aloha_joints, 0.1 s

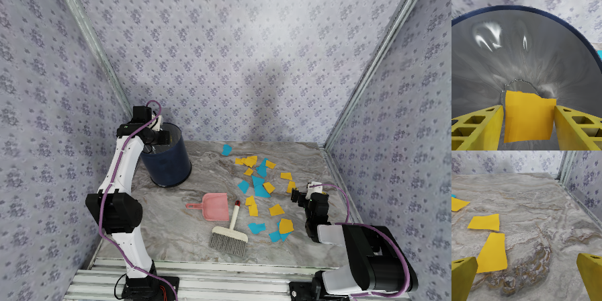R joints 0 89 20 46 12 0, 375 -345 76, 90 -22 -39, -20 -98 7, 93. L joints 3 113 123 -58 2 0, 514 338 271, 65 2 -76, 6 -100 2, 46. Camera -65 9 831, 68 4 -73, 4 -100 -2
[0.051, 1.980, 2.138, -1.015, 0.037, -0.002, 0.49, -0.008, 1.545, 0.343, 0.798, 0.206, 0.006, 1.00]

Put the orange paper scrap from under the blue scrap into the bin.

[0.069, 1.946, 2.140, -0.974, -0.001, -0.016, 0.45, -0.008, 1.545, 0.343, 0.798, 0.206, 0.006, 1.00]
